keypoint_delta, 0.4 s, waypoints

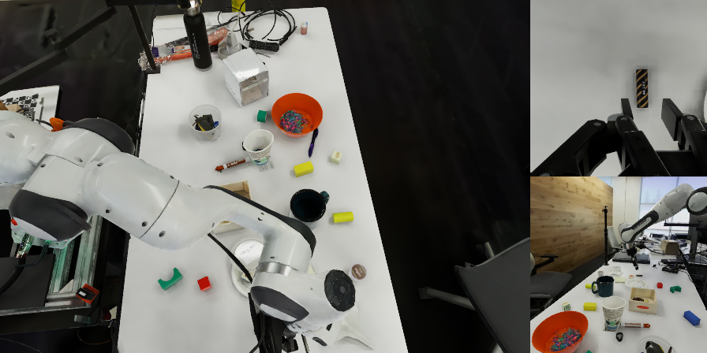R 12 925 51, -33 94 -12, -25 4 97, 34. Camera 999, 0 89 45, 100 1 0

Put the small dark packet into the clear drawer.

R506511503499502512501498503
